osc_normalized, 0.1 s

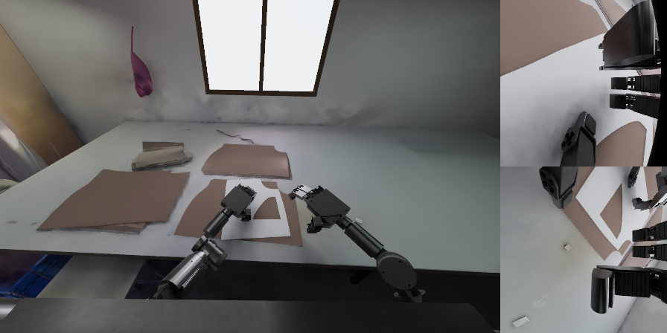R 463 -238 106, 25 12 -96, -96 -6 -26, 124, tips -60 -28 152, -102 -169 146, -78 -190 142, -6 -90 64. L 560 18 19, 17 -8 -98, 97 -14 18, 39, tips -59 86 126, -62 130 122, -41 158 128, -11 105 33. Base. Camera 52 -1 666, 79 0 -61, 1 -100 1

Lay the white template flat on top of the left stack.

[0.000, 0.000, 0.000, 0.000, 0.000, 0.000, -1.00, 0.000, 0.000, 0.000, 0.000, 0.000, 0.000, 0.000, 0.000, 0.000, 0.000, 0.000, 0.000, -0.092, 0.015, -0.001, 0.000, 0.000, 0.000, 0.30, 0.000, 0.000, 0.000, 0.000, 0.000, 0.000, 0.000, 0.000, 0.000, 0.000, 0.000, 0.000, 0.000, 0.000, 0.000]
